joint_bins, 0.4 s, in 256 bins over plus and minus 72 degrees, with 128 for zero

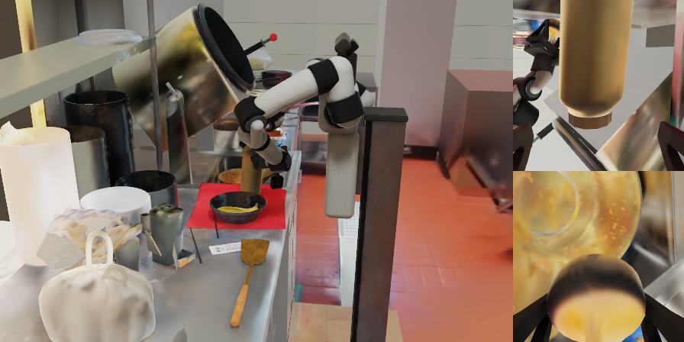R joints -28 83 -53 -77 3 7 -19, 367 -617 203, 40 -30 -86, 80 -34 49, 60. L joints -70 7 -120 -106 -120 31 -49, 260 -221 317, 52 -82 -25, 85 53 0, 89. Camera 23 1727 978, 13 -93 -34, -99 -13 0

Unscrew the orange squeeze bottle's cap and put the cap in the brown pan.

135 81 169 177 112 138 121 127 127 127 127 128 129 129 128 254
